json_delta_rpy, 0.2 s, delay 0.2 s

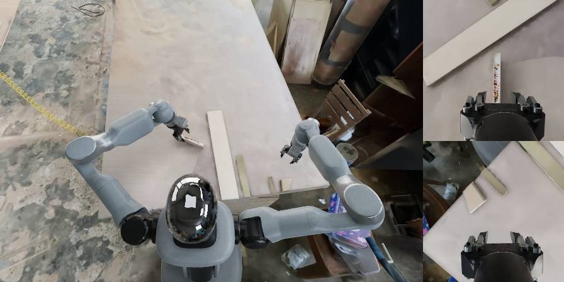R 369 -446 909, 0 -1 -100, 61 80 0, 50. L 505 89 896, 8 -28 -96, -91 37 -18, 53. Camera -92 -43 1996, 46 -1 -89, 1 -100 1

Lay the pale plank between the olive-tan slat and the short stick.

{"left": {"position": {"x": 0.3, "y": 0.3, "z": -0.7}, "grip": 0.51}}
